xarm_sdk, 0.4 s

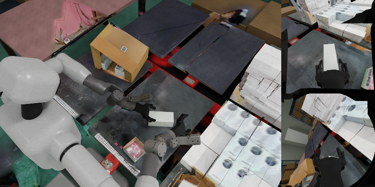R 486 -395 207, 92 -7 -38, -34 -60 -73, 72. L 474 -200 84, 51 -65 -57, -78 -62 0, 71. Camera -46 -560 1176, 43 38 -82, 67 -75 0
right.set_servo_cartesian([485.6, -394.7, 206.7, -117.6, -35.0, -77.7])
right.set_gripper_position(843)
left.set_servo_cartesian([474.3, -200.0, 84.4, 179.8, -55.5, -51.5])
left.set_gripper_position(838)

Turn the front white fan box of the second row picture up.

right.set_servo_cartesian([485.8, -394.6, 206.9, -117.5, -35.0, -77.7])
right.set_gripper_position(850)
left.set_servo_cartesian([473.0, -199.9, 81.8, 179.7, -55.2, -51.5])
left.set_gripper_position(850)
